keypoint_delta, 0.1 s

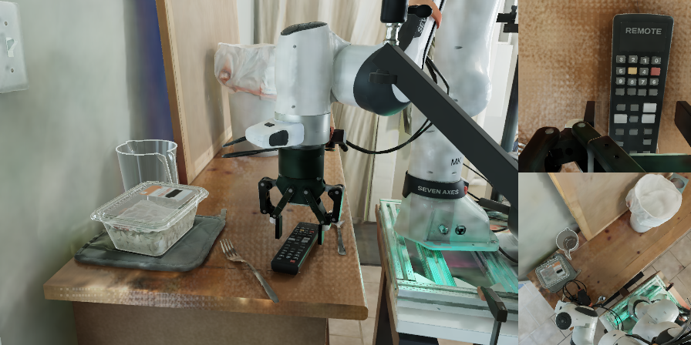R 70 330 697, 1 100 2, 94 0 -33, 69. Camera 356, 0 29 96, 100 0 0

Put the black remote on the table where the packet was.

R500508496535499485459500510
